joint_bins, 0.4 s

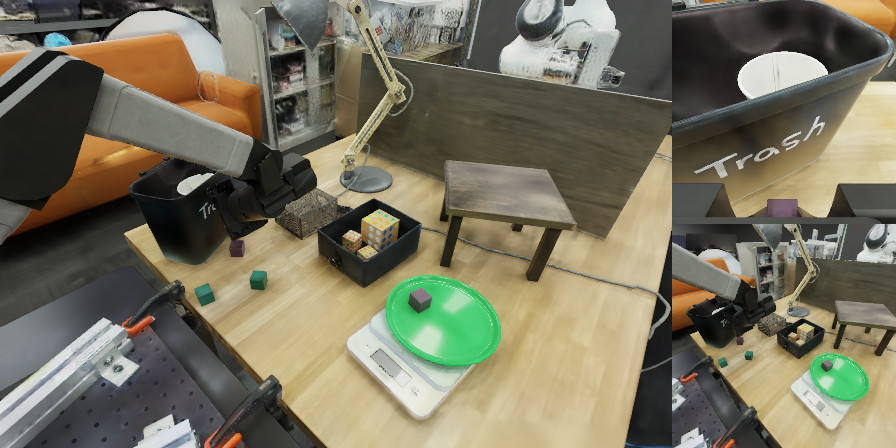R joints -2 140 104 -49 -60 -85, 477 105 63, 8 86 -50, 100 -8 2, 21. Camera 188 -396 473, 62 52 -59, 64 -77 0

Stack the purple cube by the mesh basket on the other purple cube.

128 129 127 129 128 128 0
